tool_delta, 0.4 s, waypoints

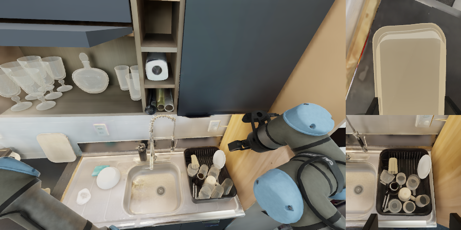R 304 463 361, -1 90 44, 99 -4 10, 88. L -814 996 319, 0 100 0, -88 0 -48, 78. Camera 1183, 2 63 78, 100 -4 0

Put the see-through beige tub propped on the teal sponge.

L493484464500500501459
